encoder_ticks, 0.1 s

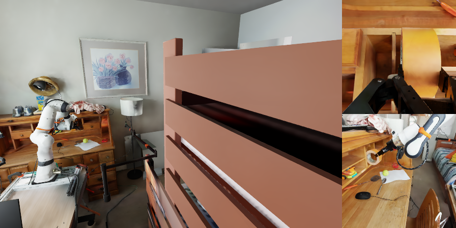R joints -46 25 36 -131 -16 204 -8, 700 -74 260, 81 9 -58, -10 99 1, 48. Camera -1668 -699 1016, 92 -27 -28, -28 -96 0
1519,2327,2461,553,1864,4371,1957,48

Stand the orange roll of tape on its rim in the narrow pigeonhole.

1602,2379,2407,652,1903,4322,1925,9
